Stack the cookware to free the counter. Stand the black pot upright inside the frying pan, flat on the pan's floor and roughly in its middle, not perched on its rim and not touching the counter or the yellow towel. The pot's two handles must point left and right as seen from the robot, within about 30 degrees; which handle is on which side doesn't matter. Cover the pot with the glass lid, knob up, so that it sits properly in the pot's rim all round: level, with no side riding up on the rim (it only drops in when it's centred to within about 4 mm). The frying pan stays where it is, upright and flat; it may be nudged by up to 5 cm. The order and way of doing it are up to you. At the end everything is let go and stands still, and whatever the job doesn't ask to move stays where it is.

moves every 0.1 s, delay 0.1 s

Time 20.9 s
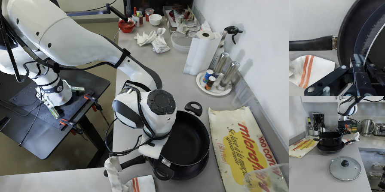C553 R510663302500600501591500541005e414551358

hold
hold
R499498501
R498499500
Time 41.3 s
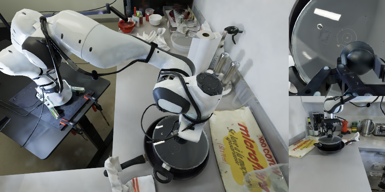C553 R539658313499600502591500541047e431570360

R500505499
R500504498
R499503499
R498502499
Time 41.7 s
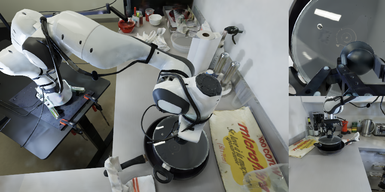C553 R540659313500600501591499541047e431570360

R498502499
R498501499
R498501499
R498501499
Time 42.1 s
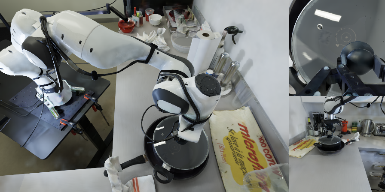C553 R540659313500600501591499541047e431569360

R498501499
R498501499
R498501499
R498502499
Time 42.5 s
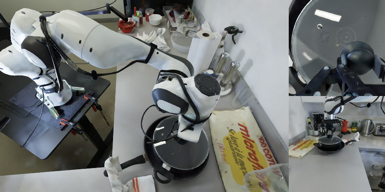C553 R540659313501600501591499541047e431569360

R498502499
R498501499
R498501499
R498501500
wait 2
R500501501499500501527
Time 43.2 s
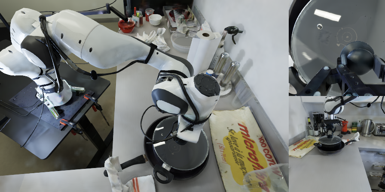C553 R539659312500600501591499541047e431569360

R500500501499500501527
R500499501500500501533
R500498502500500500527
R501491503500500500522
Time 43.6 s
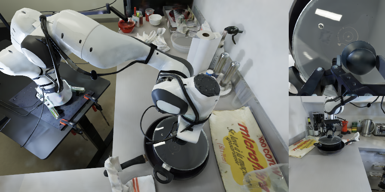C553 R539660312500600500591500541069e431569361

R501485503500500500514
R501468505500500500510
R499453507501500501505
R496443513
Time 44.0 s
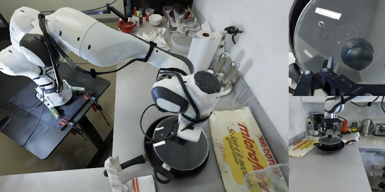C553 R539654312501600499591499541088e430566361

R495439517
R494448520
R494458522
R495476517
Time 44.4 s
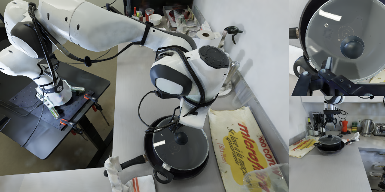C553 R538637315501600499591500542088e427561364

R496490513
R497498509
R498501507
R498500507
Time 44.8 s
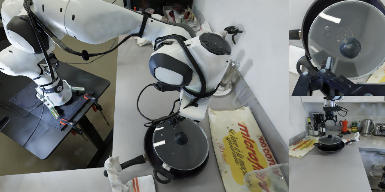C553 R537635317500600499591500542088e426559365

R500499506
R501499504
R501498503
R502498502
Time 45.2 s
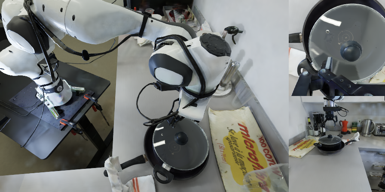C553 R536635318499600500591501541088e426559365

R502498501
R502498500
R501498499
hold
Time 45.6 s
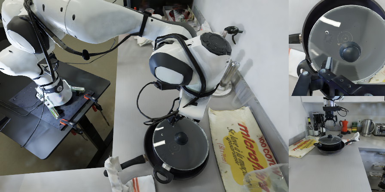C553 R537634319499600501591500541088e426559365

hold
hold
hold
hold
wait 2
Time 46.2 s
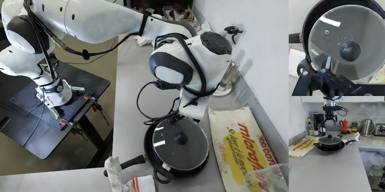C553 R537634318500600501591500541088e426559365

hold
hold
hold
hold
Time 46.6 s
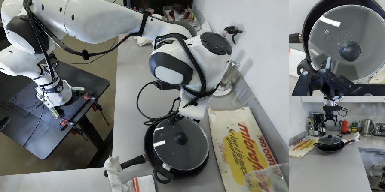C553 R537634318500600501591500541088e426559365

hold
hold
hold
hold
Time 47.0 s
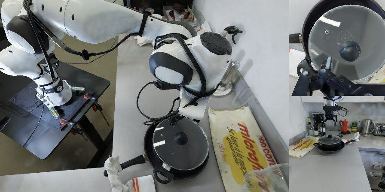C553 R537634318500600501591500541088e426559365

hold
hold
hold
hold
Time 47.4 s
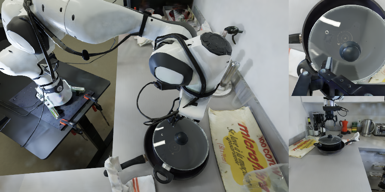C553 R537634318499600501591500541088e426559365

done
